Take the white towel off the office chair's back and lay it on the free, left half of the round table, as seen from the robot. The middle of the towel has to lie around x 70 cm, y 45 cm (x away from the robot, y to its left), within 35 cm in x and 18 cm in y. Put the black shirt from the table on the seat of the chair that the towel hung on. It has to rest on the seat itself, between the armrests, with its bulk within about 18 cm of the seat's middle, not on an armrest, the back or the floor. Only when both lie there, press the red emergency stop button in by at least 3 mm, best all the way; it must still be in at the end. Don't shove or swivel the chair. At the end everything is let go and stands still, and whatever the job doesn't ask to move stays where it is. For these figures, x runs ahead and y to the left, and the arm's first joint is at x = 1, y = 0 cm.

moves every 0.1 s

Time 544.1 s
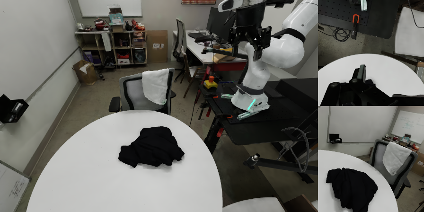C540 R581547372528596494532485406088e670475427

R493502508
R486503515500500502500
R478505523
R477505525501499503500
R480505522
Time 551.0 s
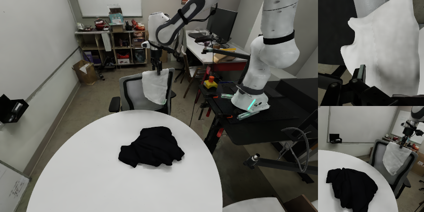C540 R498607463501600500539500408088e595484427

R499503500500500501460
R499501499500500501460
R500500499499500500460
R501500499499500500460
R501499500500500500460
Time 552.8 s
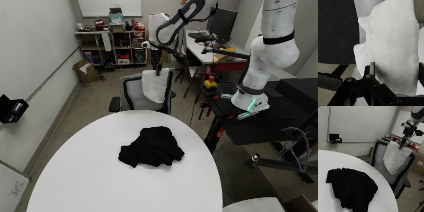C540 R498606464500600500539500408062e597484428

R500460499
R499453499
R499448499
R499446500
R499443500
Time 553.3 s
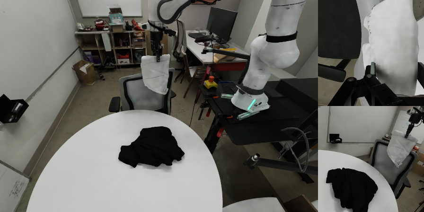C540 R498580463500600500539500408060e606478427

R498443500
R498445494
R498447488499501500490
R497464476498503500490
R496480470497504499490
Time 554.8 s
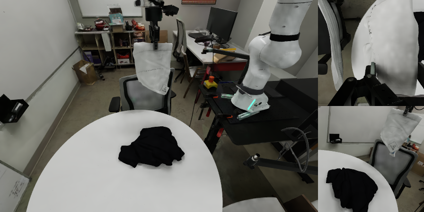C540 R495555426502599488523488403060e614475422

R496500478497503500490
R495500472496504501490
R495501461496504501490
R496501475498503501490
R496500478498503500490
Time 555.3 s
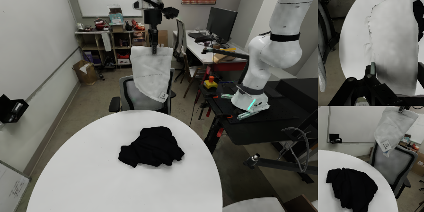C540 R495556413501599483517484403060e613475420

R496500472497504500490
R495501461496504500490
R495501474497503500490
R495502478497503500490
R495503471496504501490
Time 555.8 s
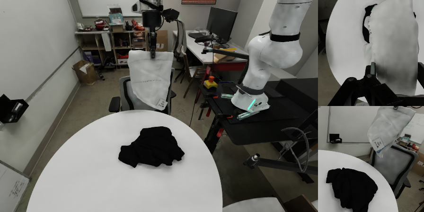C540 R494557398501598478510478403060e613475418

R494504461495504501490
R496504475497503501490
R496506479496503501490
R497509472494503501490
R497513463493504501490
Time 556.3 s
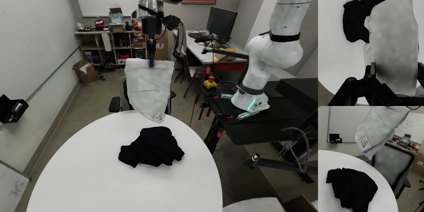C540 R493561382499595470505470405060e612476416

R496508477496503501490
R497509480495502501490
R498512474493503501490
R498519466492504502490
R497514478495503502490
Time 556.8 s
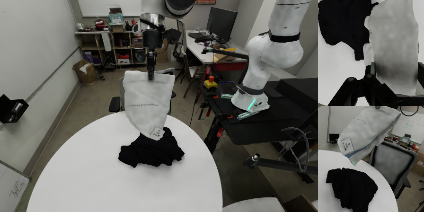C540 R493568369496592461500461408060e610476414

R497511480494502501490
R498512475492503501490
R497519467492504502490
R497514478495502502490
R497510479494502502490
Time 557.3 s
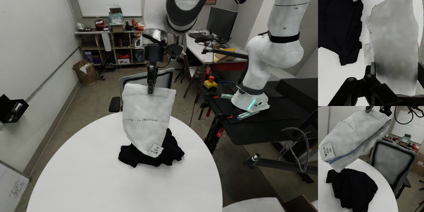C540 R494575357493587451496451413060e608478412

R497512476492503501490
R498520468492504502490
R497515478495503502490
R497510480495502502490
R498511476493503501490
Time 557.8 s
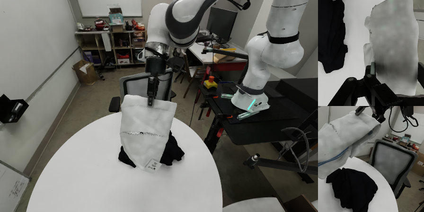C540 R494583345489581442492441419060e605480409

R498520468491504501490
R497516478494503502490
R496511480494502502490
R497510475493503502490
R498519467492504502490
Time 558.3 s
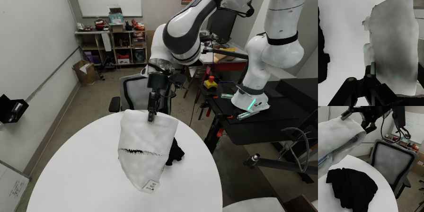C540 R495591331485573433489432428060e599483405

R496516478495503501490
R495510480494503501490
R495510476493504502490
R498520468492504502490
R497516478495503502490
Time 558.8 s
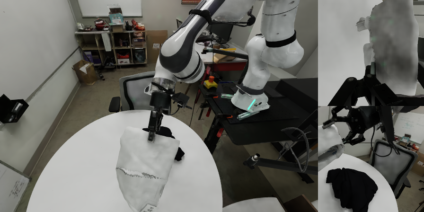C540 R495600318480565427486424436060e592490401

R495511480494503502490
R496511476493503501490
R499521468492503501490
R496517480496503502490
R495515485496503502490
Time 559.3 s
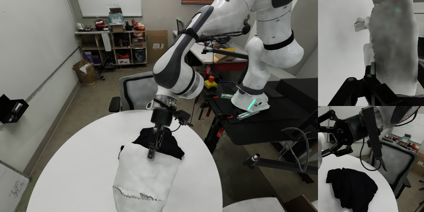C540 R495608307476557421484418445060e585497398

R496519482495503501490
R498531476494503501490
R496523485496502501490
R495519493498502502490
R496523495
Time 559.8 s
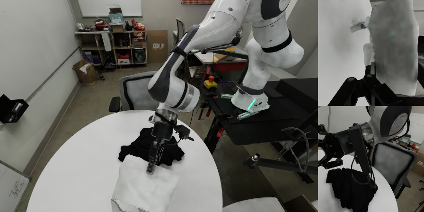C540 R495619300473551419484414451060e579506395

R499538493499501501490
R497528494
R494521498
R496524500
R498538499
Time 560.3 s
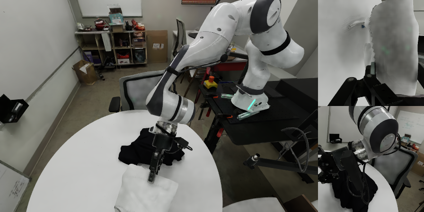C540 R495635299473551418484414452060e574516392

R497528499
R495522499
R497525499
R499531499
R497528499
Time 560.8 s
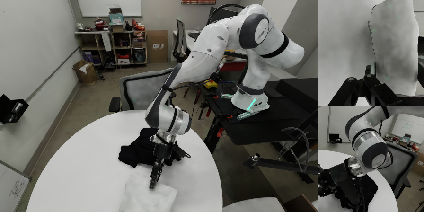C540 R496650299473551418484414452060e570527389

R495518500
R497517499
R498518499
R497512499
R497509500
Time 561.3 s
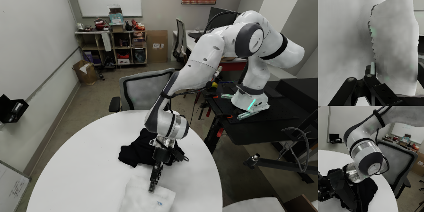C540 R495657299473550418484414452060e569533388

R498508499
R498510499
R498509499
R498509500
R498509500
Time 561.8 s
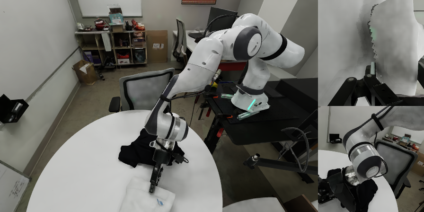C540 R495660298472550418484414452060e569536388

R498507500500501500517
R498506501500501500517
R499505501500500500517
R500504501500500500510
R500504500
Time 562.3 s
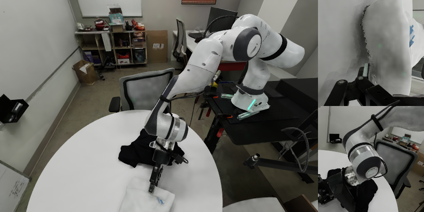C540 R495661298472550418484414452077e569537387

R500504501
R500504501
R500504500
R500504500
R499504500
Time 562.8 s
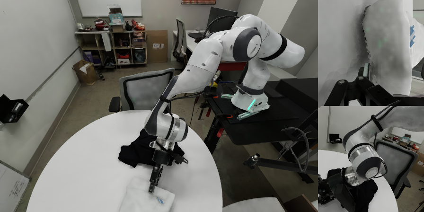C540 R495661298472550418483414453077e569537387

R499503500
R500503500
R500503500
R500503500
R500502500
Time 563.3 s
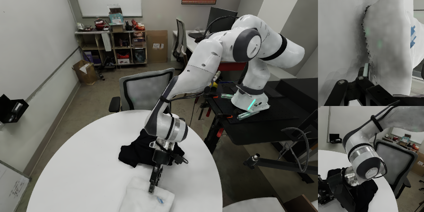C540 R495661298472550418484414452077e569537387

hold
hold
hold
R502494508
R505486515
R507472523
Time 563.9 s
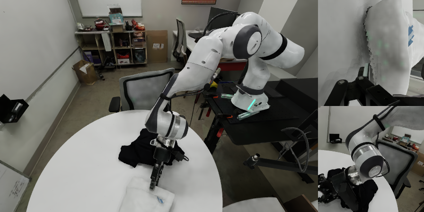C540 R496659302472550418483414453077e569532389

R507462523
R508454519500500500507
R508450515500500500507
R502450518505499500510
R497453522510499500505
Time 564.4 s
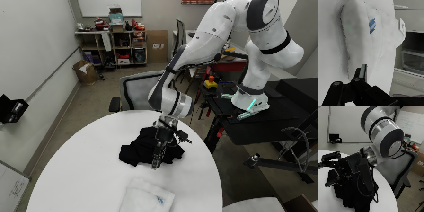C540 R497635313472553420484415449087e575512396

R489473523515499499500
R485493523518498499500
R482506523520498499500
R480503523519498499500
R480499523519498499500
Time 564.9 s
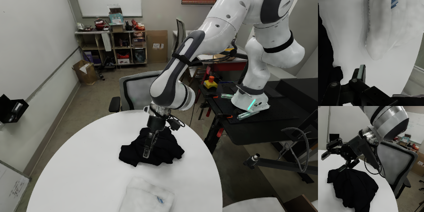C540 R489632325475577441485436424089e581506392

R481500524519499499500
R481500524519499499500
R481500523519499500500
R479501524520499499500
R479501524520499499500
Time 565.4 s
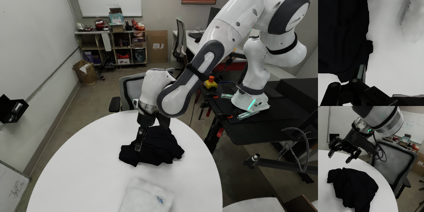C540 R479633338478593470486467407089e585508382

R481500521518499499500
R483499517514499500500
R486499515511499500500
R491498508506499501500
R493497505505500501500
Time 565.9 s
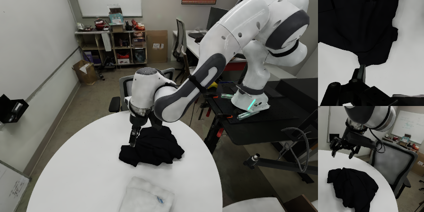C540 R473634346479597490488487402089e586514375

R494498506506500501500
R493498507506499500500
R493498504505499500500
R493497506504500500500
R493498504504500501500
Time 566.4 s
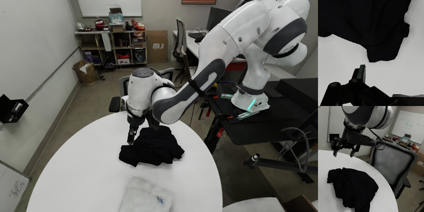C540 R470634350480598499489496401089e585516373

R494499504505500501500
R495498503504500500500
R497497500
R498497499
R498498500
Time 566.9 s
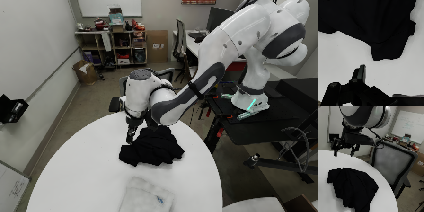C540 R469634351480598503489501401089e585518372

R499498499
R499498499
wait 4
R495508501500499502500
R491517501500499503500
R485528502500499504500
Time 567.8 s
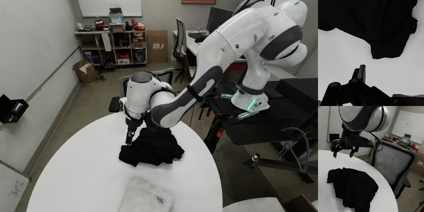C540 R467638352477597503490500401089e584521372

R481532501500499505500
R484524500500499504500
R486524501500499503500
R485525500500499504500
R483528502500499504500
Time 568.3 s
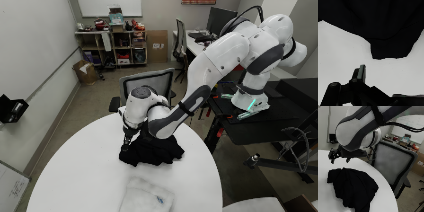C540 R459652353470595503492501400089e578534373

R485531501500499504500
R487528499499499503500
R492516499
R495515500
R497515498500500501500
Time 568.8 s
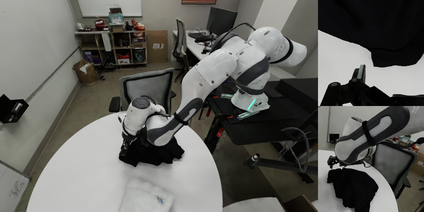C540 R455663353466594502493500400089e575545374

R497515498
R497515500
R498511500
R499511500
R499511499
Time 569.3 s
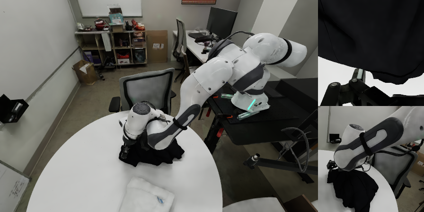C540 R455670353466594502492500400089e574551375

R499509499
R499508499
R500509500
R500510500
R500510500
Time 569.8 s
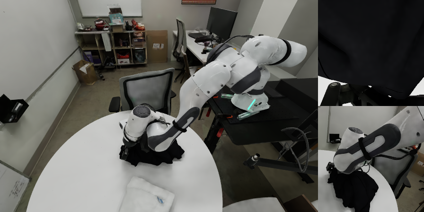C540 R454673353465594502492499400089e574555376

R500507500
R501506501
R502505502
R502505502
R502505502
R502505502
R502505502
R502505502
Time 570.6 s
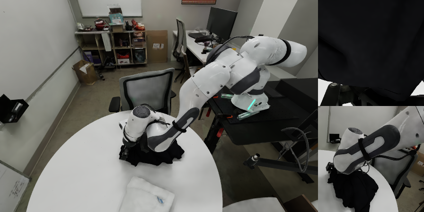C540 R454673353465594502492499400089e574555376

R502505502501500499460
R502505502501500499460
R503506502501500499460
R504508503500500499460
R504507502500499499460
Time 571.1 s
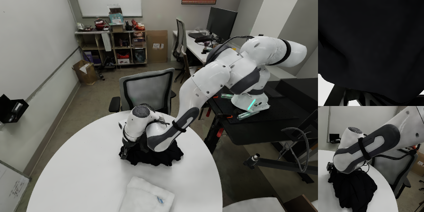C540 R453673353465594502493499400078e573555376

R504507502500499499460
R504507502
R504507502
R504507502
R504507502
R504507502
R504507502
R504507502
R504507502
R504507502
R504507502
R504507502
R504507502
R504495502
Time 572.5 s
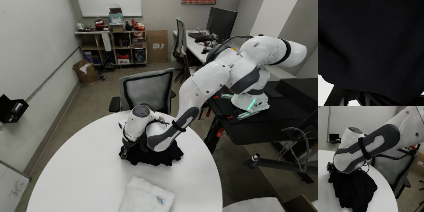C540 R453672353465594501493499400078e573554376

R504483502
R504467505
R504458507501498498490
R507453515502497497490
R507450517501497496490
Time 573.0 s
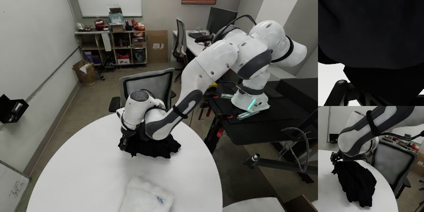C540 R455653357468595501496500400077e575537376

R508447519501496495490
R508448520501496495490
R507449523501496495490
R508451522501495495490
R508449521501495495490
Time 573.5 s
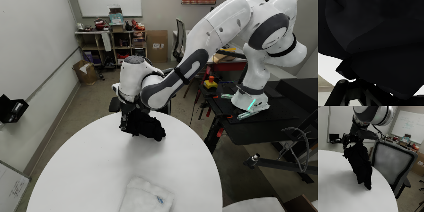C540 R458625367476597500504501400071e580514383

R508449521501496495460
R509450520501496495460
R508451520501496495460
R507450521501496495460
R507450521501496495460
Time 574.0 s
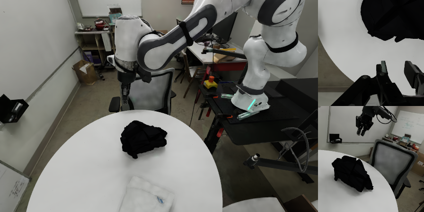C540 R462597378484599500512502401028e586499392

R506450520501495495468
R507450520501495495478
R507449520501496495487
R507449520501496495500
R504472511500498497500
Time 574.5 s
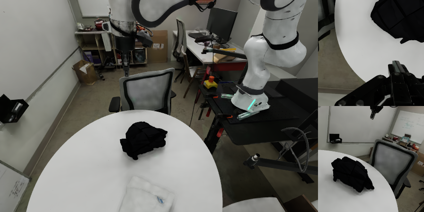C540 R465571389491600500520502402000e590492399

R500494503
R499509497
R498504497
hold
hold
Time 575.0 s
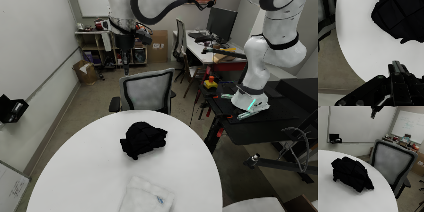C540 R465571389492600500520502402000e590492400

hold
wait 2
R500503498501496500500
R499505496501492500500
R498508493501488500514
R498510492501485500508
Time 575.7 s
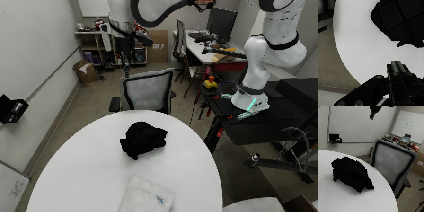C540 R465573386492600500534502406008e589493399

R498512492501483500510
R497512491501482500500
R497513491500482500510
R497512491500482500506
R497512491501482500510
